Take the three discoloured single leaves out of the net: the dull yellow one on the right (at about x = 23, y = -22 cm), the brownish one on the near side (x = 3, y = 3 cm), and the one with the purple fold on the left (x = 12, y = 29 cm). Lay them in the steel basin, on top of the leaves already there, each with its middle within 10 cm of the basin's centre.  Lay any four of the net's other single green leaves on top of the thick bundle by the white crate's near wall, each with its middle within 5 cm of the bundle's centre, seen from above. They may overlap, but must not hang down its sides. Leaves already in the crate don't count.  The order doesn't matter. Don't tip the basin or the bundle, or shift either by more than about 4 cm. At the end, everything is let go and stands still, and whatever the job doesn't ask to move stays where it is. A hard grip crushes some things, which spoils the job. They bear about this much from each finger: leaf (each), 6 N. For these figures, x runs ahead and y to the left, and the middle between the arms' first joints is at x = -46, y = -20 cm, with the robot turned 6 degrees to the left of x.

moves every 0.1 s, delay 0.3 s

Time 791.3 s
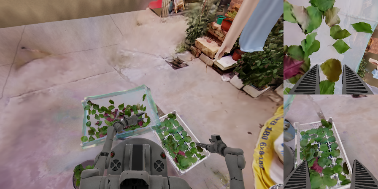C550 R628785358484582555597503523119e610735240 L511816439568547556515416552066e422761312

L507502503
L505501502
L502501501500499500493
L501500501500499500493
L500501499500500500489
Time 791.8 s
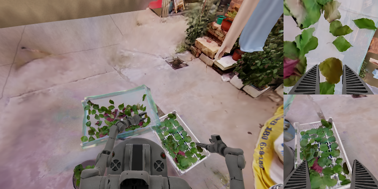C550 R628785358484582555597503523119e610735240 L515817440568546556515416552066e424760315

L498502498499500500493
L498501498499500500489
L498500498500500500493
L499501498500500500489
L499501498500500500492
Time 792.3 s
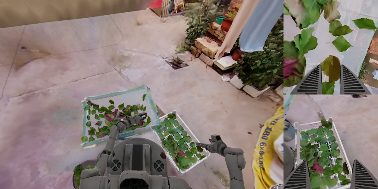C550 R628785358484582555597503523119e610735240 L515816440568547557514416552046e424760315

hold
hold
L498501499
L497500499
L494499498
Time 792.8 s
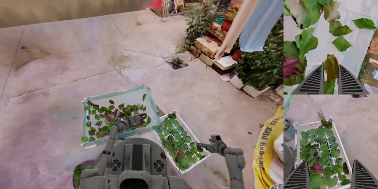C550 R628785358484582555597503523119e610735240 L515816440568546557514416552039e424760314

L492497497
L487495494
L483494492
L480494490
L479494489
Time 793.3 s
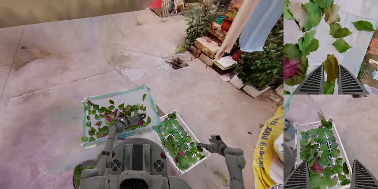C550 R628785358484582555597503523119e610735240 L511815439568546557514416552039e422761312

L487497493
L496500496
L501500498
hold
hold
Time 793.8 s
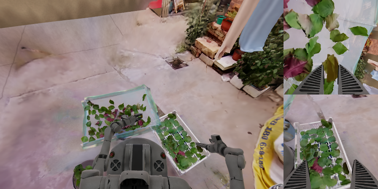C550 R628785358484582555597503523119e610735240 L504813436568547557514416552039e418764307

L491493496503501503500
L481487493506501505500
L471479489510500509500
L468475485512500512500
L464468476513499515500
L460464469514499516500
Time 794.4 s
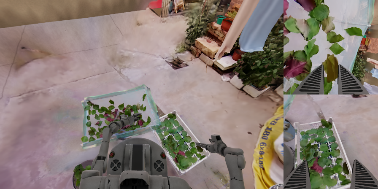C550 R628785358484582555597503523119e610735240 L498807434565546560520413545039e415765300

L461466460512499515500
L463472454510498515500
L466479449507498513500e487500442
L466484446504498512500
L468491442502498510500
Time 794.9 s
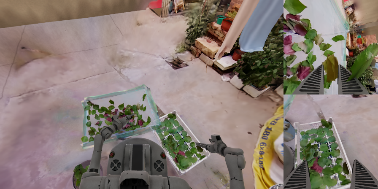C550 R628785358484582555597503523119e610735240 L477787416551546573544413524039e405767275

L469494440501498509500
L468502439498498508500
L468506439497497508500
L467512440495496507500
L468516440494496505500e501464436
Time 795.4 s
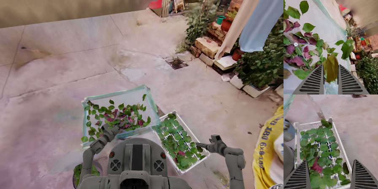C550 R628785358484582555597503523119e610735240 L459781392540550577556420523039e400762248

L467520443493496504500e505461439
L466524444492496504500
L466527446492495504500
L465530448491494504500
L462534451490494503500
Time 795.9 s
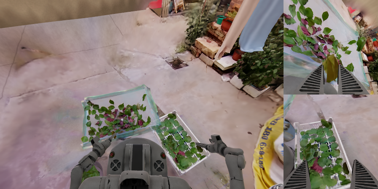C550 R628785358484582555597503523119e610735240 L440788365527560575562429534039e400747219

L461536454490494503500
L460541457490493503500
L460542460490492502500
L459544464490492502500
L459545466490492503500
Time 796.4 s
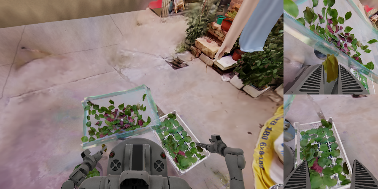C550 R628785358484582555597503523119e610735240 L418806341514573566561441553039e407733203

L459547470489492503500
L460548473489493502500e491504506
L460550479490493502500
L460551482491492502500
L461552486491492503500
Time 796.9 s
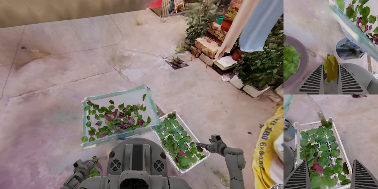C550 R628785358484582555597503523119e610735240 L398830325503585552555455570039e408732202

L461553489490492503500
L463554494491492502500
L464555497491492502500
L469551499492493502500
L474545503494494502500
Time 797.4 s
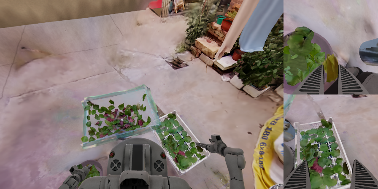C550 R628785358484582555597503523119e610735240 L379858316494593536546471584039e403741212

L481537504496495502500
L486530505497496502500
L490524505498497501500
L493520505498498501500
L495515505
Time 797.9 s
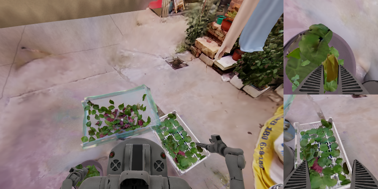C550 R628785358484582555597503523119e610735240 L370879315489596525539481590039e399750223

L496512505499498500500
L497507504
L498502504
L498500503
L498500502
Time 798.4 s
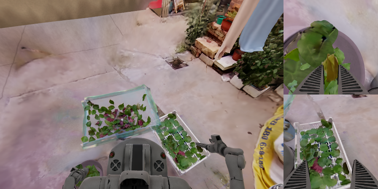C550 R628785358484582555597503523119e610735240 L369885316489597522537484591039e398754228

L498500502
hold
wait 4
L500500500500500501512
L500500500500500500512
L501499500501500500507
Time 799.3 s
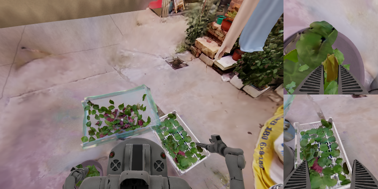C550 R628785358484582555597503523119e610735240 L368885317488597522537484591041e399754229

hold
L501495499
L500490498
L503481498501504498500
L507474498501507495500
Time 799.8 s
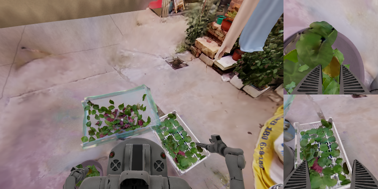C550 R628785358484582555597503523119e610735240 L368885317487597523537483591049e398753228

L511463500501510494500
L516456501501512493500
L521448504501515492500
L525442506501516491500
L528440510502517492500
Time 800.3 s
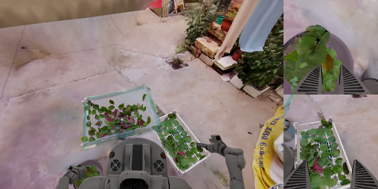C550 R628785358484582555597503523119e610735240 L372869318498596526545477586049e393746225

L528442511502517492500e464457508
L529444513502517492530e461450514
L528445513502516493530
L531446517503516493516
L532448519503516493500e474457527
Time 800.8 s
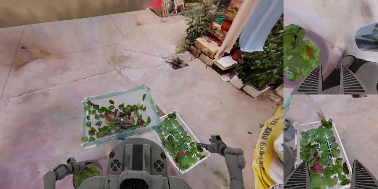C550 R628785358484582555597503523119e610735240 L387838325522593528562464570063e380731228

L533450524504516494500e476458531
L534453524505516494500
L536455530506516494500
L536455536507516494500e488477541
L536459543509515495500e490478546
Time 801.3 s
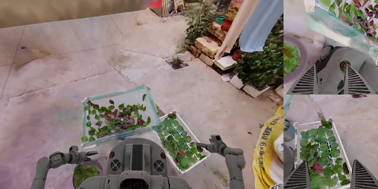C550 R628785358484582555597503523119e610735240 L403810336541587527572451549079e368712241

L535465546509515496500
L535474552509515497500
L532478559511514498500
L528488567511512500500
L525496571510512501500
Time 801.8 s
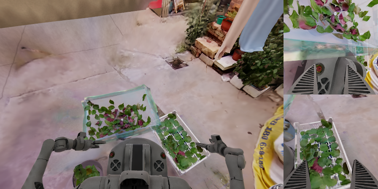C550 R628785358484582555597503523119e610735240 L422794355557579525576438522079e364704262

L519505581509512504500e510542576
L524513594508515505500e520549595
L534524592504518506500e530536614
L545529592501521508500e544518631
L546528585499522511500e552502632
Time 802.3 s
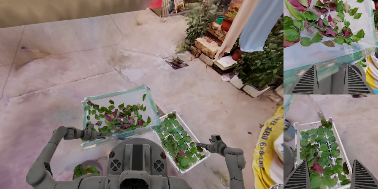C550 R628785358484582555597503523119e610735240 L426799372558578524578438510079e367704286

L543524576498522513500e558488627
L536515563498520515500e556479607
L527505551500516515500e549475582
L517490539502509509500e531478547
L510482523503503501500
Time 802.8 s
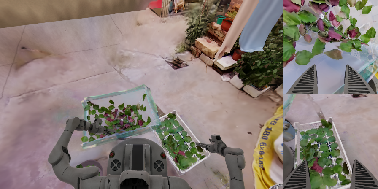C550 R628785358484582555597503523119e610735240 L437819390553584507585447498079e376713313

L502495503
L502500498
L501500498
L501500498
hold
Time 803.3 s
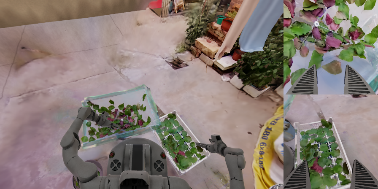C550 R628785358484582555597503523119e610735240 L440816398550586507587451492079e386707328

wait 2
Le500487503
Le502473508
L497491512503499500500e504464510
L500487515504498499500e508462512
L503480523506497498500e506469508
L505473532508497497500
L507474529507496496500
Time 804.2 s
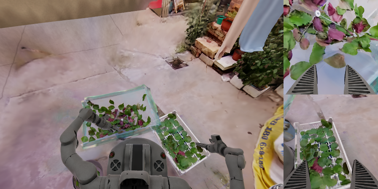C550 R628785358484582555597503523119e610735240 L439823390547588499588453493079e388701331

L505483518504497496500
L502490510502498498500
L499496505
hold
L499502498
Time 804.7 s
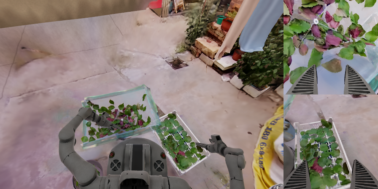C550 R628785358484582555597503523119e610735240 L441815398550586507587451492079e389695332

L500502498
hold
hold
hold
hold
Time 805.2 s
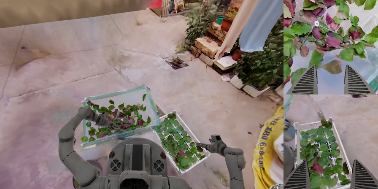C550 R628785358484582555597503523119e610735240 L440816398550587507587451492079e389695333

L507508500
L513515500
L513521498
L511521498
L509518497
L508516495
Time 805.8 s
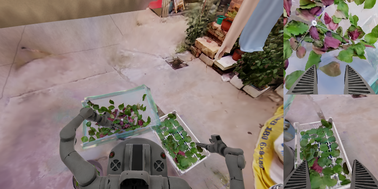C550 R628785358484582555597503523119e610735240 L446820398550586507586450492079e390697334

L505513494
L504511493
L502508495
L500506496
L499503498499499500494
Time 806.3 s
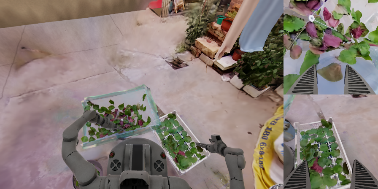C550 R628785358484582555597503523119e610735240 L449826396550586507587451492079e392700335

L499503498499499500494
L498503498500499500491
L499502498500500500494
L498501498
L498501499
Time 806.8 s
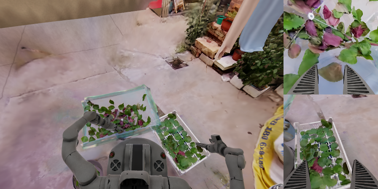C550 R628785358484582555597503523119e610735240 L450827396550586507586450493069e391701334

L498501499
L498500500
L496496502
L494492505
L491484506
